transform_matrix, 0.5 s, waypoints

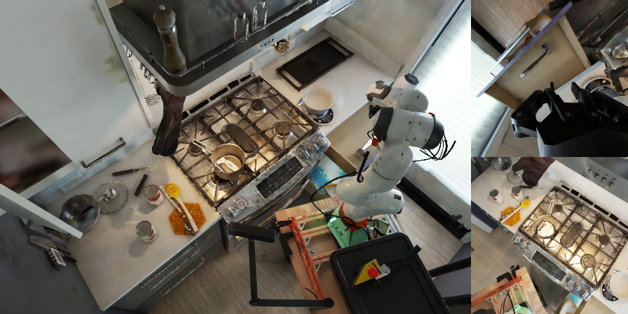R 461 -333 181, 15 1 -99, 25 97 5, 45. Camera -321 627 1531, 47 -11 -88, -24 -97 0
matrix: -0.957 0.250 0.148 0.461 0.255 0.967 0.013 -0.333 -0.140 0.051 -0.989 0.181; gripper: 0.045

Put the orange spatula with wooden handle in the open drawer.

matrix: -0.976 0.151 0.160 0.565 0.161 0.985 0.057 -0.202 -0.149 0.081 -0.985 0.185
